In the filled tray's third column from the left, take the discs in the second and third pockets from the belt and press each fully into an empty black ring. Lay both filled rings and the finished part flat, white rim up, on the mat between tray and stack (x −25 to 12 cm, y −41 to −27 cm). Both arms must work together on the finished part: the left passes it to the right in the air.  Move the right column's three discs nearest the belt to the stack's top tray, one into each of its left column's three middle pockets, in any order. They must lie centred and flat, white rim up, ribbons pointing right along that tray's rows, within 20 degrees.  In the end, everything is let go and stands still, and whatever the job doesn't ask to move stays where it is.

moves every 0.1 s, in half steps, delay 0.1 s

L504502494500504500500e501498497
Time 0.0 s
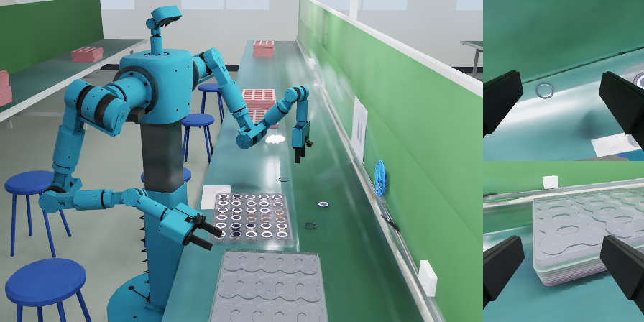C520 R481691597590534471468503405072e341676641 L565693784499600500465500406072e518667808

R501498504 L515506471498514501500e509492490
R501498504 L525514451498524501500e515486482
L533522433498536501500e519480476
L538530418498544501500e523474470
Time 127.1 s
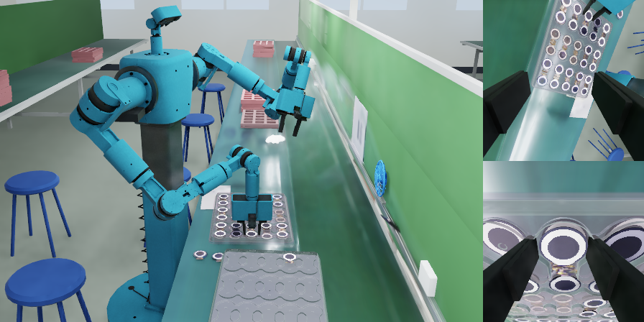C520 R510720660501598520400501501045e445667612 L546647730474592470411466471058e548624807

hold
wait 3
R501500502500500500494
R501500502500500500494
hold
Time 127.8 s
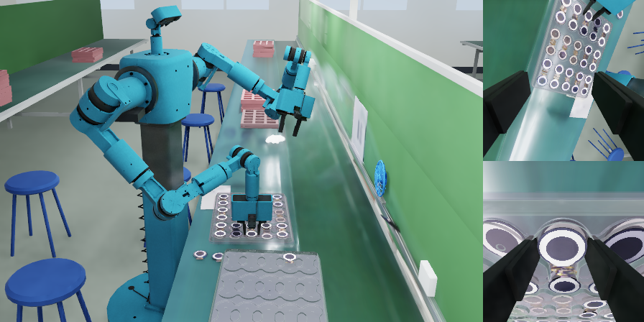C520 R510720660501598520400501501042e445667612 L546647730474592470411466471058e548624807

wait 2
R500496500
R499494498
R500490500
R500486500
R501470502
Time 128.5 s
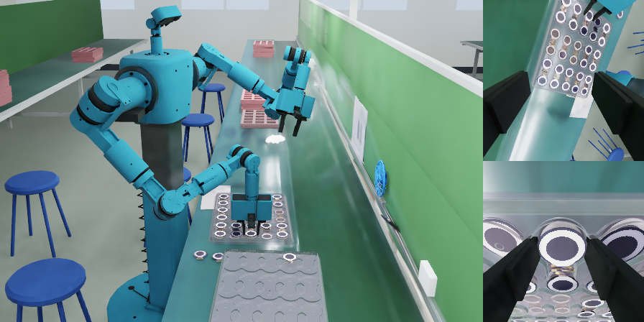C520 R509719660500598520400500500042e446666612 L546647730474592470411466471058e548624807

R503458501
R503428501
R503400501
R505392502
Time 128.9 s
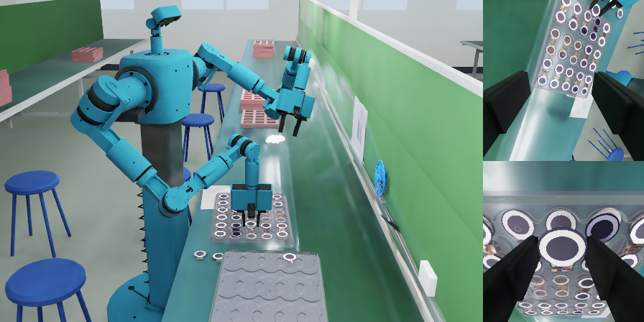C520 R509707659500598519400500501042e450663611 L546647730474592470411466471058e548624807

R505390502
R503392501
R503392501
R504438501501546508500
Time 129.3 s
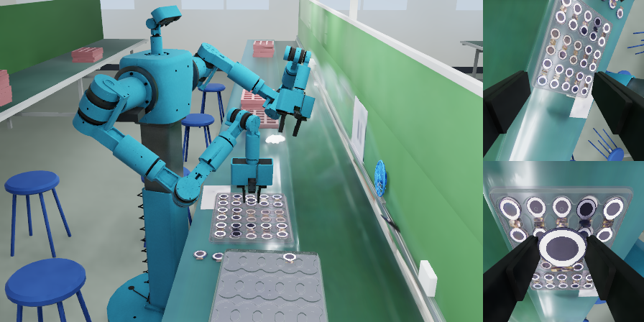C520 R509683659500598519400500501042e459655612 L546647730474592470411466471058e548624807

R505484502501592519500
R499500504501600521500
R499500504501600521500e496512523
R498500505501598521500e497508520
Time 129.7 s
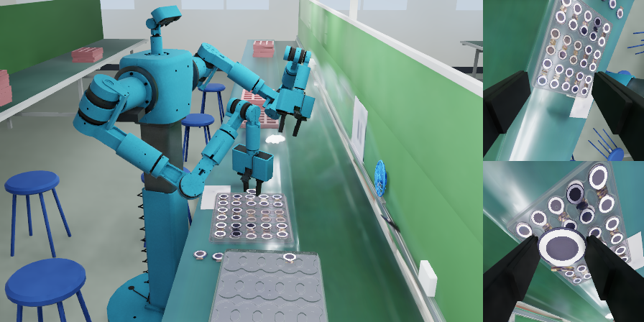C520 R510678659500598520423488562042e461654619 L546647730474592470411466471058e548624807

R500500500501598521500
R501500502501600521500
R499500504501600521500
R498500507501600521500e497504516
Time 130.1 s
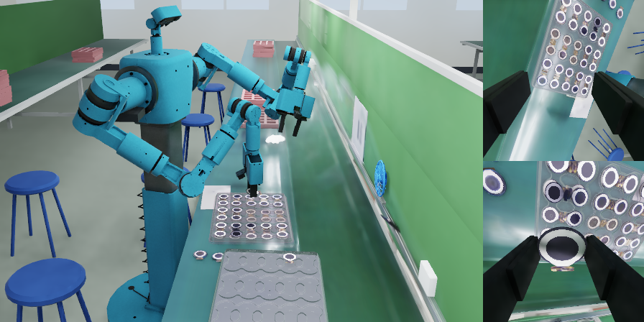C520 R510678659500598520493480598042e461656625 L546647730474592470411466471058e548624807

R498500505501600521500e500502506
R499500498500554511500
R501498502501508502500
hold
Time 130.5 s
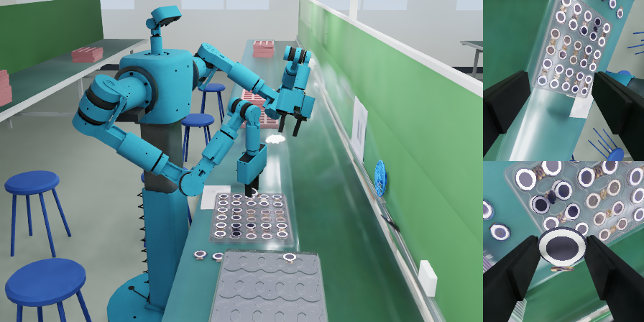C520 R509678659499598521547482586042e460657628 L546647730474592470411466471058e548624807

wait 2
R507506489498508501500e500500494
R522522456493528505500e500498477
R538540412484552508500e498496454
R549550372477572508500e496492437
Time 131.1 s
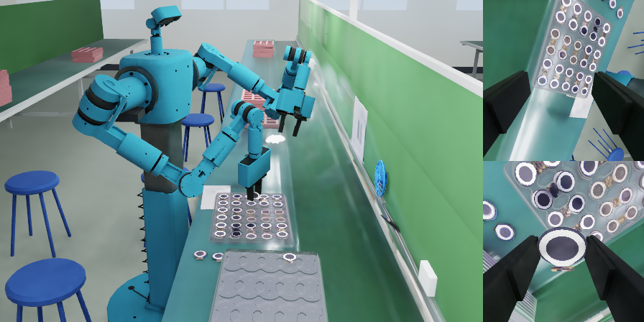C520 R513681653500599517560487579042e460657625 L546647730474592470411466471058e548624807

R548556338472584506500e493490428
R539554314469586503500e489490423
R526546308468582501500e486488426
R512536321471572498500e488486436
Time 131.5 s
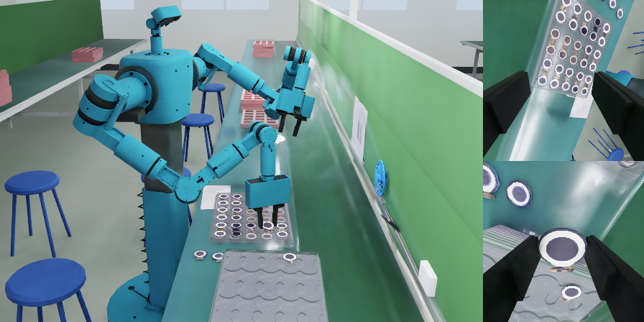C520 R522693617500600495596501528042e458655611 L546647730474592470411466471058e548624807

R501524357475556496500e486490450
R496512412485532499500e493492469
R498504467496512499500e498496488
R500500494
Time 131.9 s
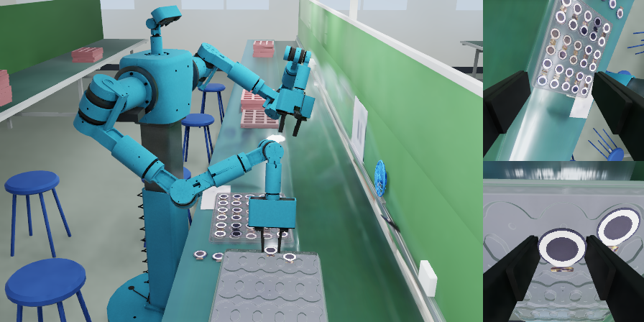C520 R523698592498598481600501493042e456653601 L546647730474592470411466471058e548624807

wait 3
R501502502
R501504502
R501506504
R501506504
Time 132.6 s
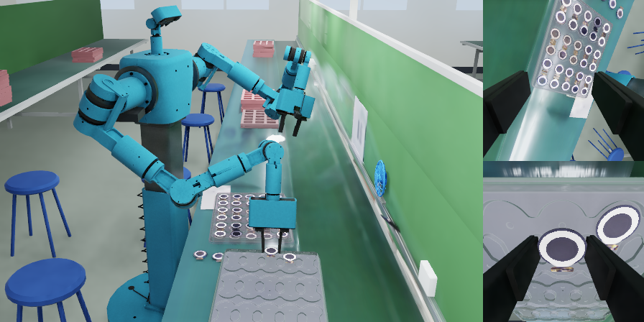C520 R523698592498598481600501493042e456653601 L546647730474592470411466471058e548624807

R501504502
R501504502
R501504504
R501504504
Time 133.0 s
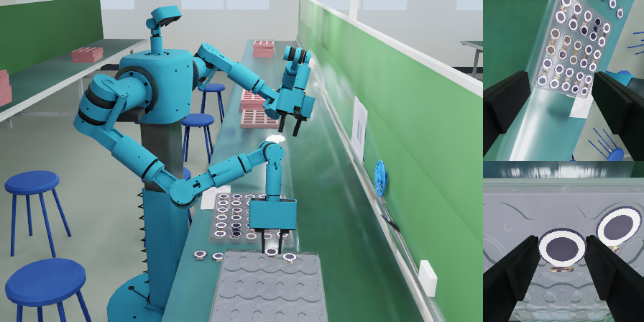C520 R523699592498598481600501492042e456653601 L546647730474592470411466471058e548624807

R501506504
R501506502
R501504502
R501504504
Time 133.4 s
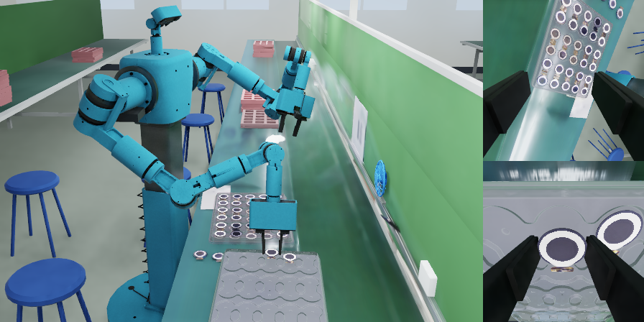C520 R524700592498598481600501492042e456653602 L546647730474592470411466471058e548624807

R501504504
R501504502
hold
Re500506511
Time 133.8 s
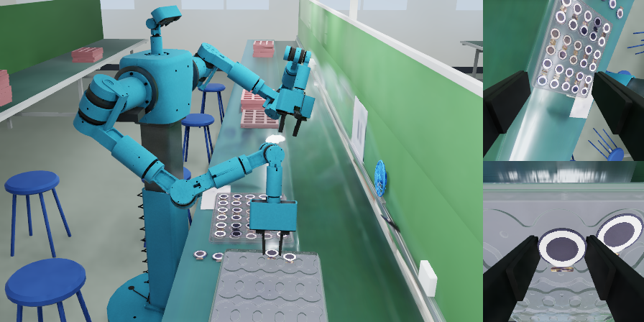C520 R524700593498598481600501492042e456653602 L546647730474592470411466471058e548624807

Re500506511
R499502504
hold
hold
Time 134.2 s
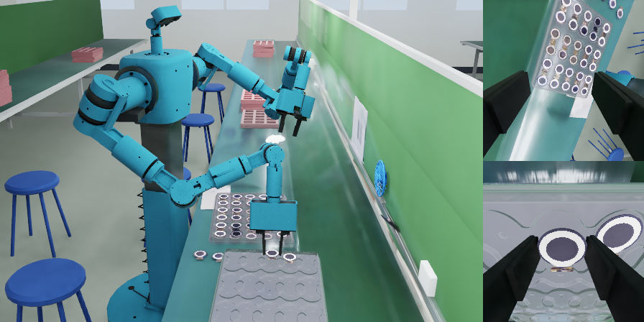C520 R524700593498598480600500492042e456654603 L546647730474592470411466471058e548624807

hold
R499500503
R499500504
hold
R501502502
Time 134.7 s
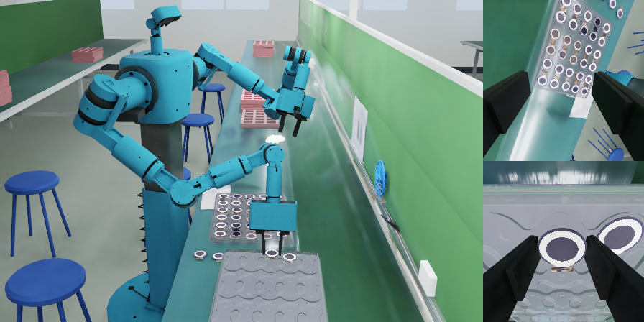C520 R524701593498598480600501492042e456654604 L546647730474592470411466471058e548624807

R500502500
R498504501
R499504503
hold
R500502500
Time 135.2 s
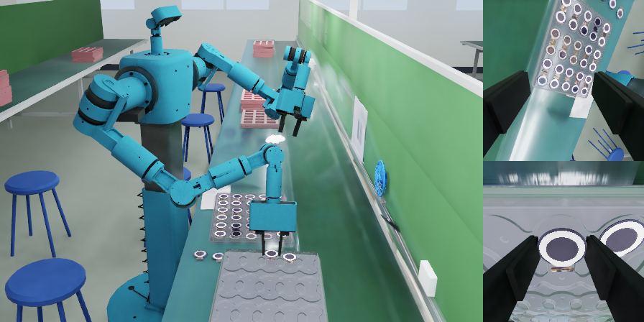C520 R523701594498598481600501492042e456654604 L546647730474592470411466471058e548624807

R501504502
R501504502
R501504502
R499504503
R499504503
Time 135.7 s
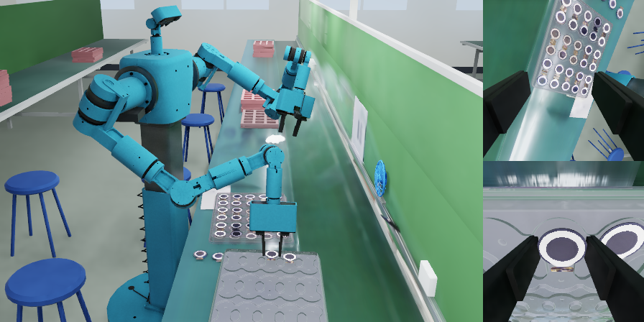C520 R524702594498598481600501492042e456655604 L546647730474592470411466471058e548624807

hold
R500502500
R499504496
R499502496
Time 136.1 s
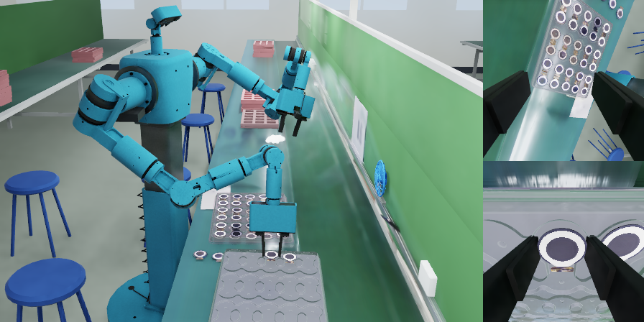C520 R524703594498598481600501492042e456655604 L546647730474592470411466471058e548624807

hold
hold
hold
R500502500500500500504
hold
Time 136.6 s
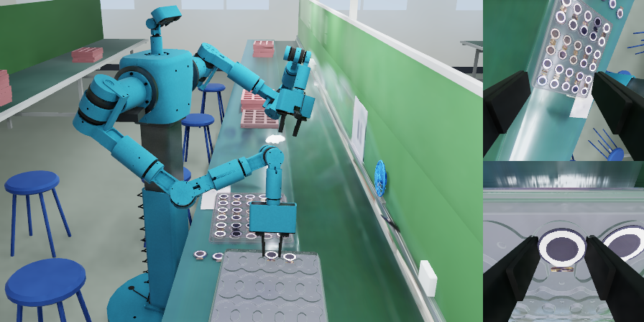C520 R524703594498598481600501492042e456655604 L546647730474592470411466471058e548624807

hold
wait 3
R501496502
R501490504
R503486501
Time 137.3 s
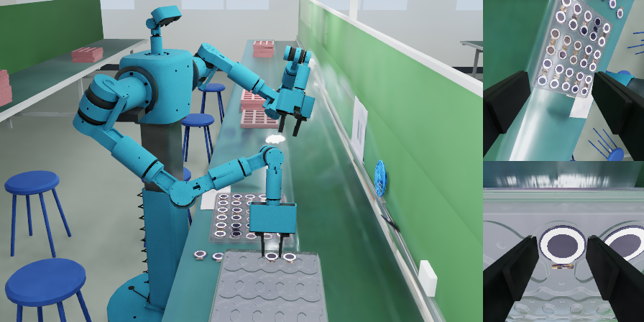C520 R523703594498598481600501492045e456655604 L546647730474592470411466471058e548624807

R502486499
R500472500
R499460498
R501440497
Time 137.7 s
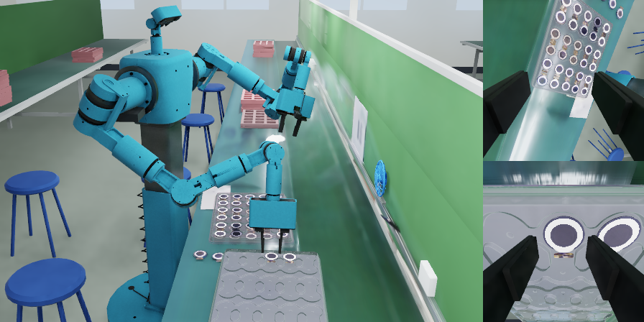C520 R523698594497598480600501492045e457653604 L546647730474592470411466471058e548624807

R502424499
R503454501501454508500
R503488501501408519500
R501498496501400521500
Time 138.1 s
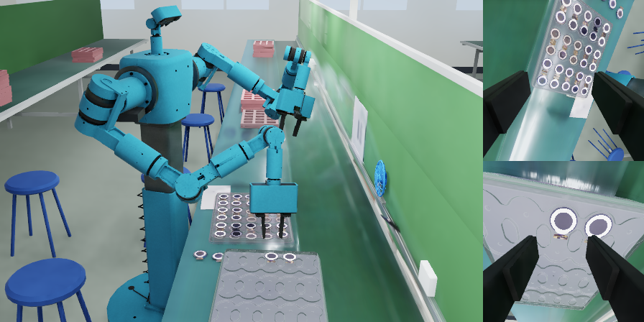C520 R523687595498598481598506519045e460648601 L546647730474592470411466471058e548624807

R501498496501400521500
R499498496501402519500e496488476
R499500496501402519500e497488480
R499500498501400521500
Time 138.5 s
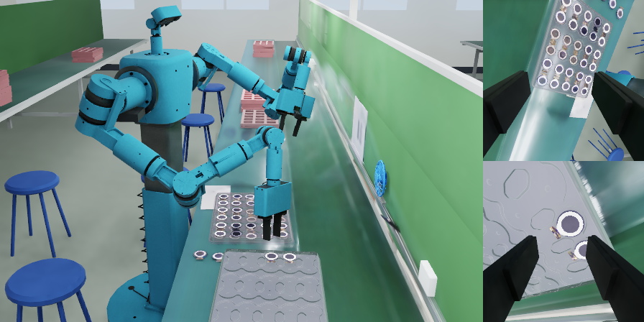C520 R523687594497598480553518583045e459644595 L546647730474592470411466471058e548624807

R501498496499400522500
R501498497500448511500
R499500498499492503500
hold
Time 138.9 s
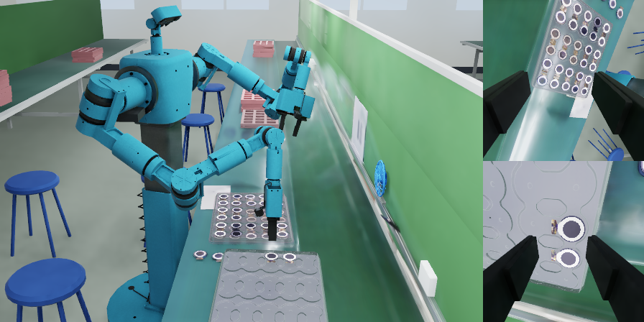C520 R524687594498598479501521598045e459641590 L546647730474592470411466471058e548624807

hold
hold
R503502503502498499500e498502501
R510512511501490497500e497506503
R521522522501478496500e494514506
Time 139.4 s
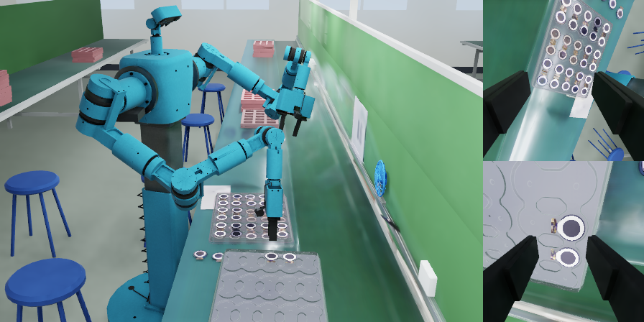C520 R525688595499598480498520598045e459642591 L546647730474592470411466471058e548624807

R529532532502466493500e491520510
R535540545503458490500e488526513
R539544556502452489500e486530516
R543546565500444487500e485532518
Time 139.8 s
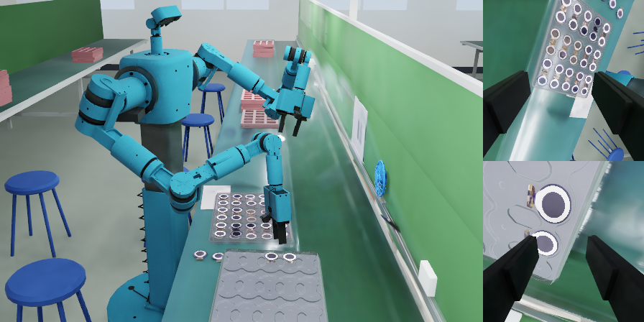C520 R532694602511598482473520594045e457646593 L546647730474592470411466471058e548624807

R544548575499440485500e482534521
R542546587498438484500e480536522
R539544594497434480500e478538523
R532538599495436481500e477538523
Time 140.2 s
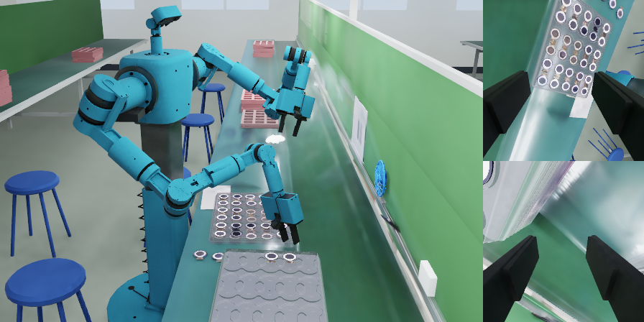C520 R544705622533594493431529566045e453654598 L546647730474592470411466471058e548624807

R527530603495438481500e479534525
R520524603494440479500e478532523
R515520599494444477500e477530519
R510514592494450479500e479526518
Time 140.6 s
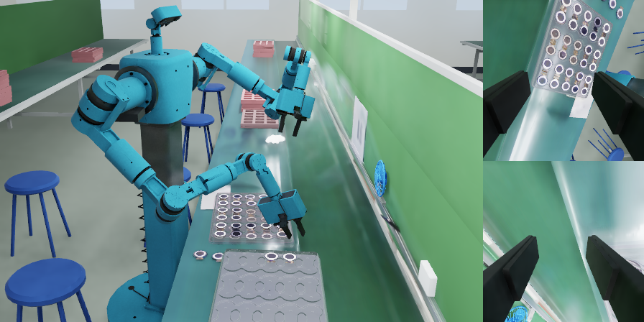C520 R549710642547588505416543532045e449660602 L546647730474592470411466471058e548624807

R502510582496458482500e483522519
R501504568495466485500e486518516
R499502549496476489500e489512510
R498502529499488492500e491508505
